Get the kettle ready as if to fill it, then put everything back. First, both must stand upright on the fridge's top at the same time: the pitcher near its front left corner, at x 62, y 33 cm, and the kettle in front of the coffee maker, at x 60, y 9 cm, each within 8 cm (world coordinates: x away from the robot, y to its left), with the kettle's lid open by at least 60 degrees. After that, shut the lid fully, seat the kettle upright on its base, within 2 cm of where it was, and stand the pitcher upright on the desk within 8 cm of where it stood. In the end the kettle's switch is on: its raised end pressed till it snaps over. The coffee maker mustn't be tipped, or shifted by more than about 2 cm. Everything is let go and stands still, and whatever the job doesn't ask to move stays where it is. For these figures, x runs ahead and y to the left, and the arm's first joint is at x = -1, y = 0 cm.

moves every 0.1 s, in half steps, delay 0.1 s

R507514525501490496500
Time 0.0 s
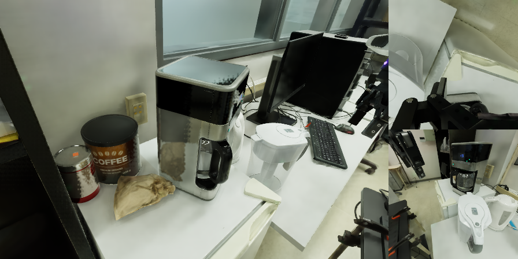C533 R599563352475596488465480409087e699471278

R514526551502480494500
R521538577504472491500
R520542594506468491500
R517544604506466490500
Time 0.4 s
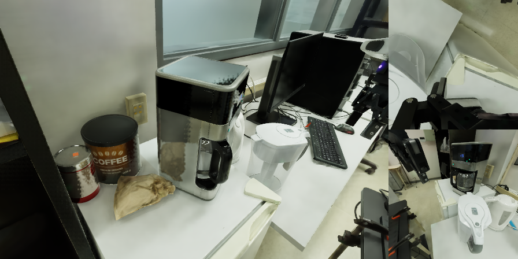C533 R603567358479597487474481405087e695468282

R507532580506472491500
R504532581508472490500
R507534585510470491500
R512538595510468491500
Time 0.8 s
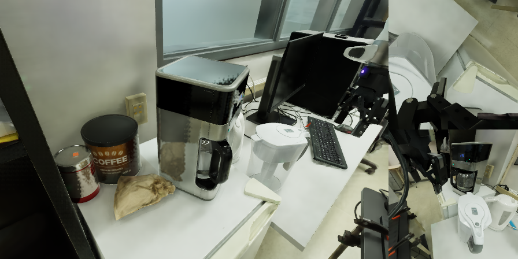C533 R605572367484598486485483403087e687465290

R510530577507474492500
R510532582509474493500
R511534586511472494500
R515538597512468492500
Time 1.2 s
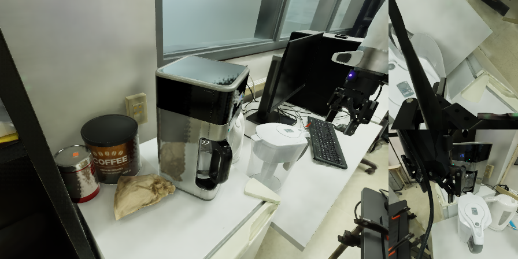C533 R608578378489599488498487401087e678463298

R511530580509476493500
R512534582512474492500
R511536586512472492500
R513540591514470493500
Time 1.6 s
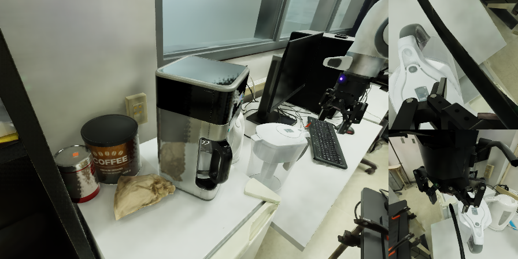C533 R610583387493599490509491401087e671462303

R509534579511476494500
R506530571510478496500
R501526563510480497500
R499522558510482497500
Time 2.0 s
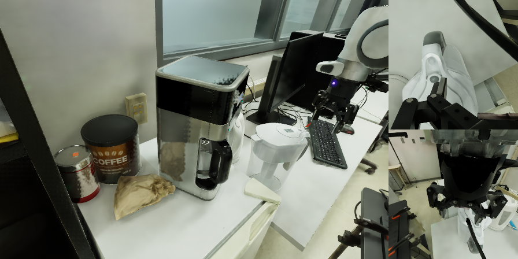C533 R613588397498600494520495402087e662462309

R499518551507484499500
R497514546507488499500
R497510540506490500500
R496508537506490500500
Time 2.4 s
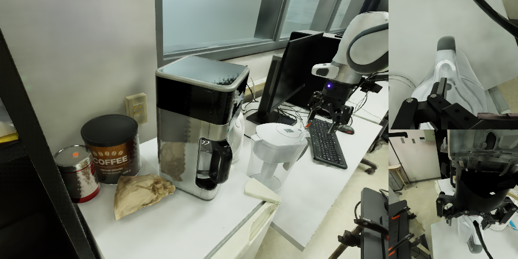C533 R615591403500600497527497404087e657463312

R496508533506490502500
R496508533504492501500
R498508532504492500500
R497504529504494500500
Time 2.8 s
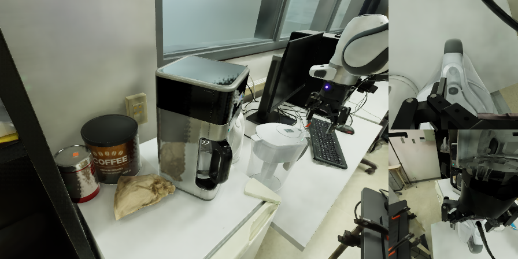C533 R615593405501600498531498405087e654464314

R495502524504496501500
R494498519
R493496517
R494496515
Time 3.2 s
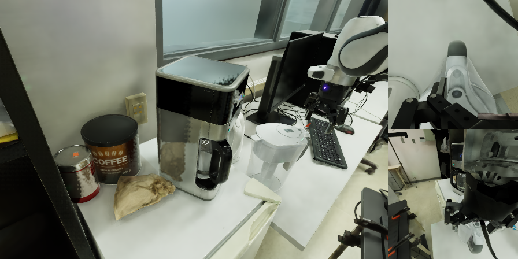C533 R615594407501600498532498405087e652465315

R495496513
R497498512
R497498507
R497500503
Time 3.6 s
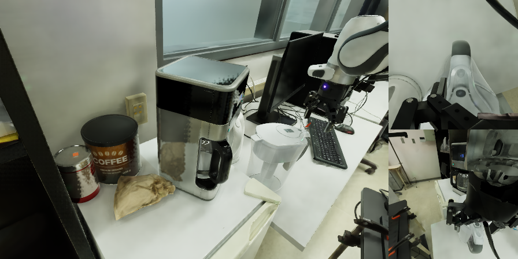C533 R615593408500600499532499405087e652465315

hold
hold
hold
hold
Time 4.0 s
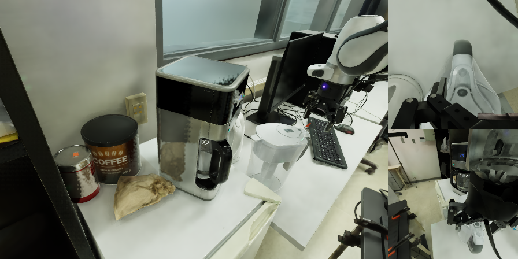C533 R614593408500600500533500405087e652465315

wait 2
R508510507
R515522517
R523542524500502500500
R529558531
